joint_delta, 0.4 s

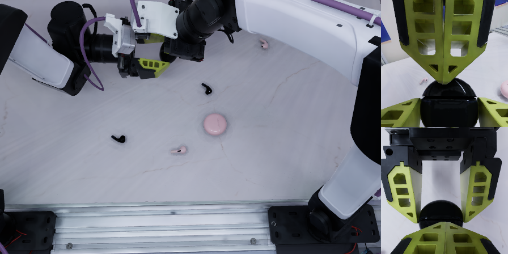R joints 38 98 78 -39 -9 -49, 327 -21 148, 29 43 -85, 95 -7 29, 0. L joints -23 126 51 74 70 17, 333 -10 115, -6 -100 -2, -96 6 -26, 50. Camera -98 -51 706, 41 -1 -91, -2 -100 0

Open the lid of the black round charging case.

R481481458516492483501 L499497496508497501459
